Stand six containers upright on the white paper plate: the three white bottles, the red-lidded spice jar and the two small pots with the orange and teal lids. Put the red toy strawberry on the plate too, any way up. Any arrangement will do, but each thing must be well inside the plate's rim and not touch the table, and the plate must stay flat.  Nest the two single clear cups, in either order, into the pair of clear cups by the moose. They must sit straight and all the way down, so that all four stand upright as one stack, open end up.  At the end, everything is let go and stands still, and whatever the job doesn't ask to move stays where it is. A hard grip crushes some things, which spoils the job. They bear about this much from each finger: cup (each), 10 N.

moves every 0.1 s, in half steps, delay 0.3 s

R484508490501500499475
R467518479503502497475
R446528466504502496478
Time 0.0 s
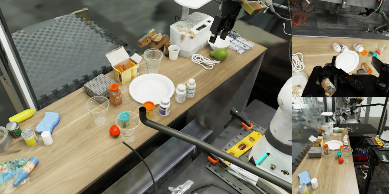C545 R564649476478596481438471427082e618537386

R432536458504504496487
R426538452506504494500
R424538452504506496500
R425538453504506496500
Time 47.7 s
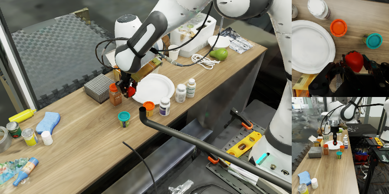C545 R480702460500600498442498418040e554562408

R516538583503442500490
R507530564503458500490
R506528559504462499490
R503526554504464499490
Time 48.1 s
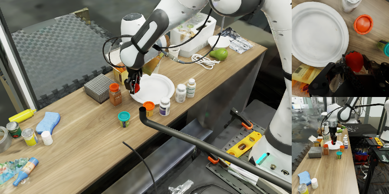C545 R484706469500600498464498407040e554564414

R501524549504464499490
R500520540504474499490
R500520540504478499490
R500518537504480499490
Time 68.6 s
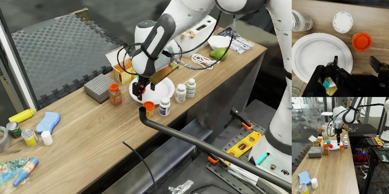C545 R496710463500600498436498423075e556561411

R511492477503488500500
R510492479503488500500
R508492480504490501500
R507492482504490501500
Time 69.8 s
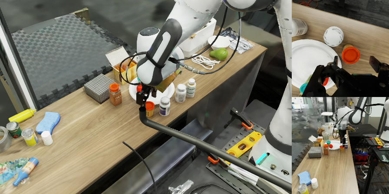C545 R499710452500600498447498415075e558558408

R501494501
R501496501
hold
hold
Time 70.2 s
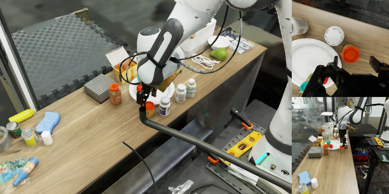C545 R499709452500600499448499415075e559557408

hold
hold
hold
R497520503
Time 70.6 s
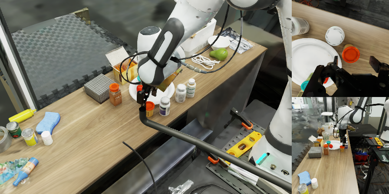C545 R499709452500600499448499414075e559557407

R494538506
R497552506
R500562503
R496554501
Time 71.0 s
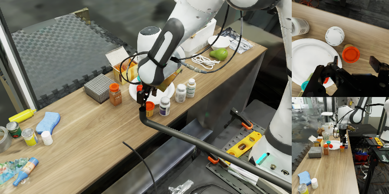C545 R499709452500600499448500415075e559557407

R493540501
R487524501
R484516504
R484512504
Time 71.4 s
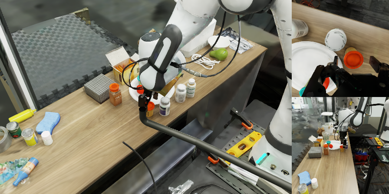C545 R501715452501600501448501415075e556559408

R484512504
R489512503499502501460
R492512503499502501460
R496508501499500501460
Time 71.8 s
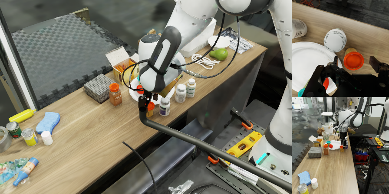C545 R500715452501600501448501415075e556560409

R497504500500500500460
R500500500500498500460
R501500499500498500460
R501500499500498500460
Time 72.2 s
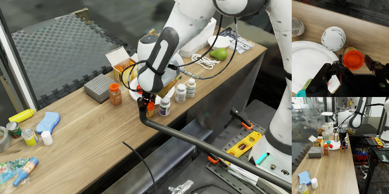C545 R499717453500600500447500415052e555562410

R501500499500498500460
hold
hold
hold
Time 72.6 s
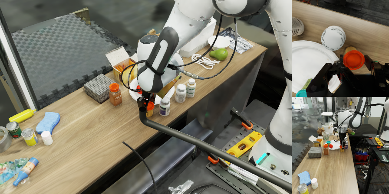C545 R499717453500600500447500415050e555562410

hold
R503482500
R503464500
R503430500
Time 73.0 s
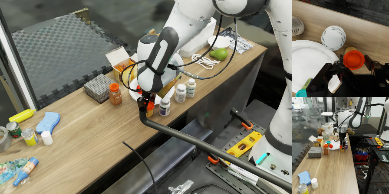C545 R499717453500600500447500415050e555561410

R503398503
R506394520
R508400537
R514430557
R514456571
R511476576500498494490
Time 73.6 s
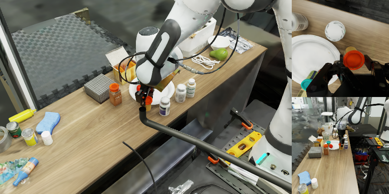C545 R496708455498600500447499415050e558558408

R507488572500498494490
R504494564500498494490
R503498545500498494490
R503498537499498493490
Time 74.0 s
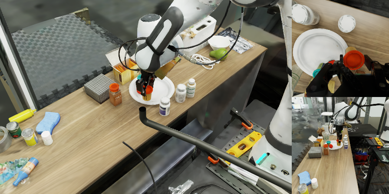C545 R497702465498600500447499415050e561556410

R501496533499498493490
R501494533
R503494534
R504494533
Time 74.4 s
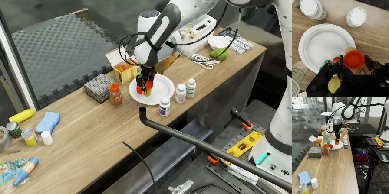C545 R497702470498600500447499415050e561558412

R506494531
R507492530
R506492525
R507492518
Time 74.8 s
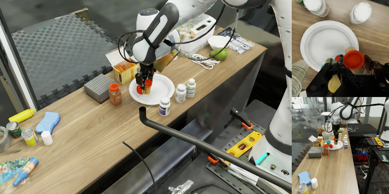C545 R496703474498600500447499415050e560559414

R507492513
R507492510
R507490510
R507490510
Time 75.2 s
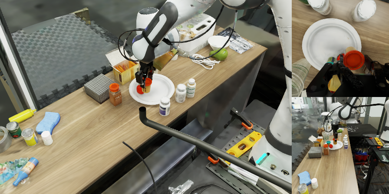C545 R496703476498600500447499415050e559560415

R507490510
R507494507
R506496503
hold
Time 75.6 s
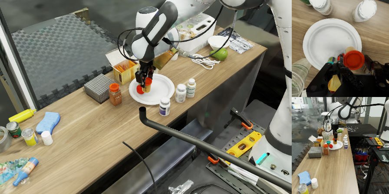C545 R496702476500600499448499415050e559560415

hold
hold
hold
hold
